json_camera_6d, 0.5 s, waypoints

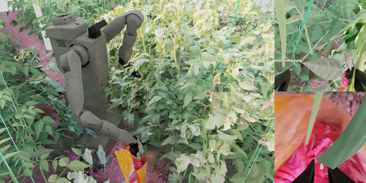R 2 557 1750, 19 77 61, 73 30 -61, 19. L 23 -136 1852, 73 68 10, -6 21 -98, 89. Camera 1715, 0 -83 -56
{"right": {"position": [0.002, 0.557, 1.750], "rotation": [0.652, -0.561, 0.510, 0.735, 0.302, -0.607], "gripper": 0.019}, "left": {"position": [0.023, -0.136, 1.852], "rotation": [0.686, -0.703, -0.188, -0.056, 0.207, -0.977], "gripper": 0.089}}

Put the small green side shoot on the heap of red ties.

{"right": {"position": [-0.025, 0.448, 1.698], "rotation": [0.139, -0.677, 0.723, 0.968, -0.061, -0.243], "gripper": 0.020}, "left": {"position": [0.023, -0.136, 1.852], "rotation": [0.686, -0.703, -0.188, -0.056, 0.207, -0.977], "gripper": 0.089}}
